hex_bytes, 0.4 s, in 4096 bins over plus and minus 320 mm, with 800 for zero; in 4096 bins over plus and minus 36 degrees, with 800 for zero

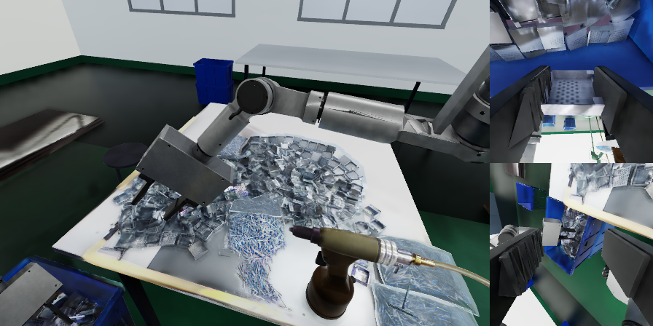R -172 348 328, -64 77 1, 77 64 1, 59. L -437 672 214, 46 87 -16, 36 -2 93, 40. Base. Camera 624, 2 59 81, 100 -3 0

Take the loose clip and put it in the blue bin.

800800800800800800308A5845A80CB3F9A69B5984800800800
